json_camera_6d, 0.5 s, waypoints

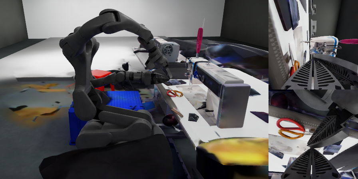R 251 -90 1505, 55 68 48, -38 -31 87, 0. L 232 -71 1503, 97 8 -21, 0 -94 -35, 1. Camera 529, 0 -94 -34
{"right": {"position": [0.251, -0.090, 1.505], "rotation": [-0.745, 0.661, -0.084, -0.375, -0.312, 0.873], "gripper": 0.000}, "left": {"position": [0.232, -0.071, 1.503], "rotation": [0.231, -0.339, 0.912, 0.005, -0.937, -0.350], "gripper": 0.001}}

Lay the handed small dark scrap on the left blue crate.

{"right": {"position": [0.251, -0.090, 1.505], "rotation": [-0.749, 0.657, -0.084, -0.374, -0.315, 0.872], "gripper": 0.027}, "left": {"position": [0.232, -0.072, 1.503], "rotation": [0.231, -0.339, 0.912, 0.005, -0.937, -0.350], "gripper": 0.000}}
